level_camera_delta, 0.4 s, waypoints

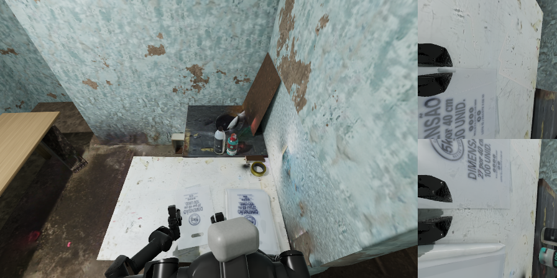R 44 1316 465, -14 64 75, 98 -1 18, 25. L -240 1332 513, -14 64 76, 98 0 18, 9. Camera 1353, 0 75 67, 100 0 0

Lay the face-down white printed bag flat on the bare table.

R501473501500500501501 L500500500500500500491
